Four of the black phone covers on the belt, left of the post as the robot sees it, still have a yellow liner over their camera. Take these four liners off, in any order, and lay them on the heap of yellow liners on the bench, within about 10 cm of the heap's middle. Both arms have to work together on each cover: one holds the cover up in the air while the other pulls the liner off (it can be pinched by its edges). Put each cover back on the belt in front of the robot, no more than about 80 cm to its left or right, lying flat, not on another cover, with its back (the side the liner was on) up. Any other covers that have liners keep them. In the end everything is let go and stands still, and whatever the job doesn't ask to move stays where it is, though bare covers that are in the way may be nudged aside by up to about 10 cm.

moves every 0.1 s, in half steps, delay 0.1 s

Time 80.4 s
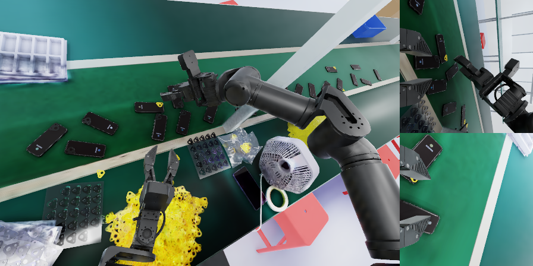C559 R520667371458581541569499573067e608577298 L520650304509531595600501491042e499644160

R481490483502478501500 L501496522503494499500e491502520
R480490482502476501500 L499496522503494499500e486502522
R480490480504476502500 L501494522504494500500
R480490482503476503500e508500501 L501498518
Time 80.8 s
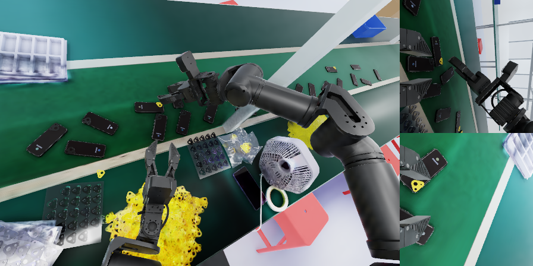C559 R516666368451580534556499583067e608576299 L520649308504528596600500496042e498645163

R480492480501476503500 L503498512502496501500
R482492481501478503500 L500498509e482498510
R481492483501478503500 L504498506e476498509
R487492490502486501500
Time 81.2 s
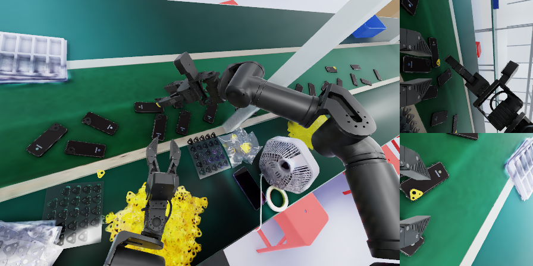C559 R512665363445579525541500591067e609576299 L520648311501527596600500498042e498645166

R488494492502488501500
R488492488501484503500 L501502503
R487492490501486503500 L501502503501498498500
R490492493502488501500 L501500503e482498505
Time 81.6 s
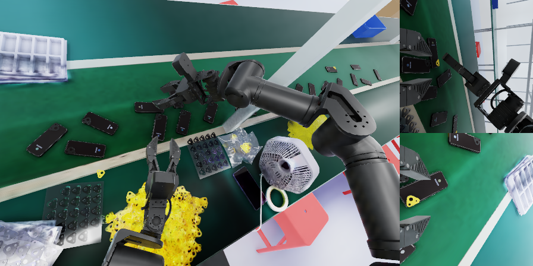C559 R510664361441579519531500595067e608575299 L520648311501527596600501499042e497645167

R488494492502486501500 L501500503e480496506
R487494490502486501500 L498500505
R494496495502492501500 L500498504
R493494497501494503500 L499498506502498501500
